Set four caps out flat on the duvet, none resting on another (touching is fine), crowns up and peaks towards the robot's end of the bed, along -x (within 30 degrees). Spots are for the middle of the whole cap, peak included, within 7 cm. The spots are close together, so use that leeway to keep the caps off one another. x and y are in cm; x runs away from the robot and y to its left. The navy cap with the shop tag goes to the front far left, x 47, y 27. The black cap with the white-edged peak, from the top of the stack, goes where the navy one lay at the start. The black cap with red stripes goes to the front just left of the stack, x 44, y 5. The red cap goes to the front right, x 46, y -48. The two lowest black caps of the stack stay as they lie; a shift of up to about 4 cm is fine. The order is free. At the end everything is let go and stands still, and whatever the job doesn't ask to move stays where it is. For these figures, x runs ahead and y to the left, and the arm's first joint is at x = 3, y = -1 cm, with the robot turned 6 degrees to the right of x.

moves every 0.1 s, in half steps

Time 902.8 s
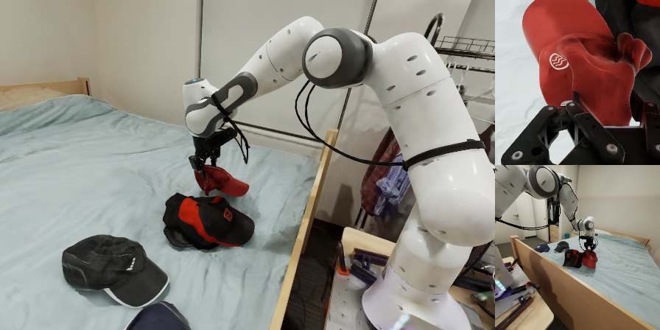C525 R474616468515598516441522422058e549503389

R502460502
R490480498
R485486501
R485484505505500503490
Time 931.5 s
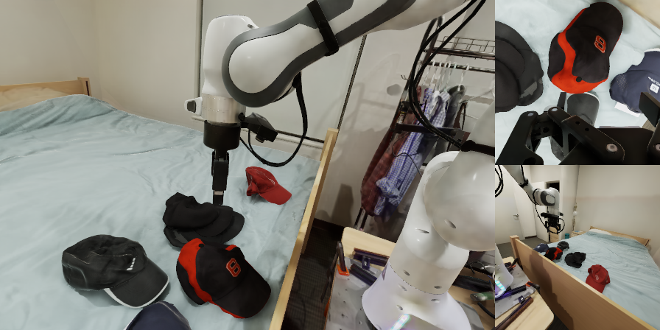C525 R490580371500600494509494401087e595468340

R502498498
R502498498
R502498498
R502498498
R502498498
R502498498
R502498498
R502498498
R502498498
R502500498
R502500498
R502502498
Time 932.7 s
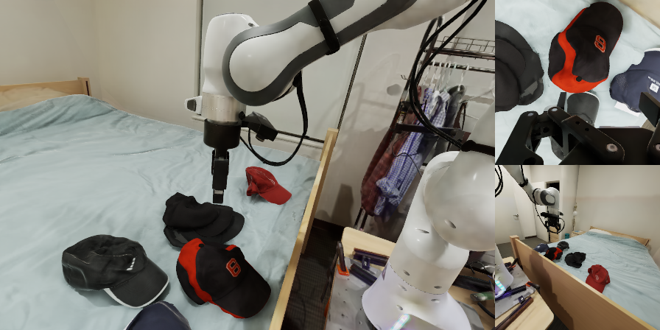C525 R490580371500600495509495401087e596468340

R502502498
R502502498
R502502498
R502502498
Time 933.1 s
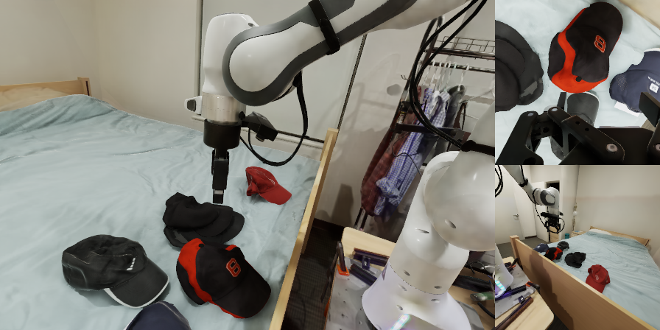C525 R490580371500600494509495401087e596468340

hold
hold
hold
hold
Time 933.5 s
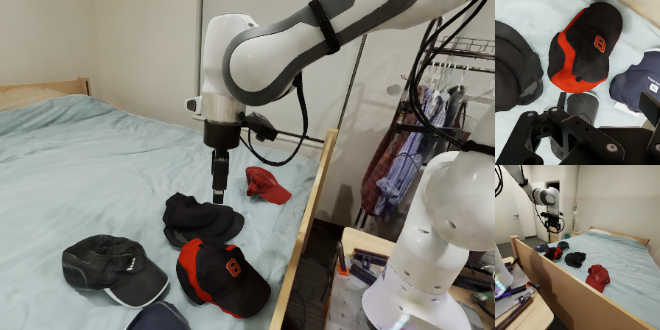C525 R490580371500600494509494401087e596468340

done
